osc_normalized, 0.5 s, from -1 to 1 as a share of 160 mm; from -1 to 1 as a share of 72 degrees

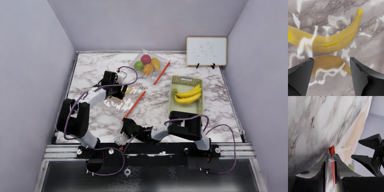R 179 146 23, 49 73 -48, 26 41 87, 13. L 362 189 58, 55 -31 -77, -48 -88 1, 67. Camera -163 41 951, 49 -1 -87, -1 -100 1

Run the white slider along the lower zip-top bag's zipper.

[0.000, 0.000, 0.000, 0.000, 0.000, 0.000, 0.83, -0.001, -0.001, 0.004, -0.001, -0.004, -0.001, -0.44]
